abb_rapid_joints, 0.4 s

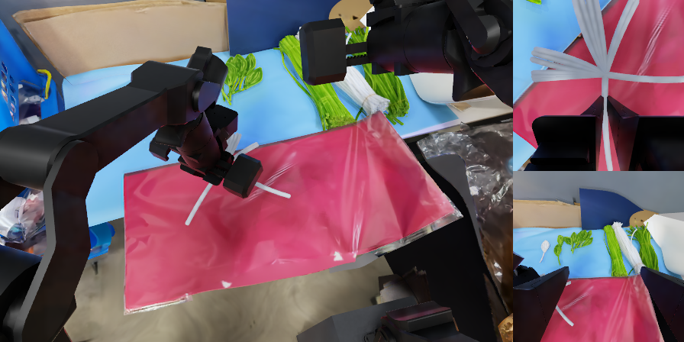R joints 0 69 74 -45 -1 0, 348 -198 304, 76 1 -65, 1 -100 0, 86. L joints -27 111 80 -53 5 13, 333 11 69, 6 -13 -99, -66 -75 6, 2. Camera 37 5 581, 49 -12 -86, -22 -98 1
T_ROB_R: MoveAbsJ [-0.3,69.1,74.0,-45.1,-0.8,-0.4], vmax, fine, tool0;
T_ROB_R: g_MoveTo 86.0;
T_ROB_L: MoveAbsJ [-27.4,110.8,80.2,-52.7,4.8,13.3], vmax, fine, tool0;
T_ROB_L: g_MoveTo 2.2;

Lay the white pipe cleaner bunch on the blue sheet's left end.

T_ROB_L: MoveAbsJ [-20.1,112.2,81.9,-52.5,4.6,15.7], vmax, fine, tool0;
T_ROB_L: g_MoveTo 0.0;
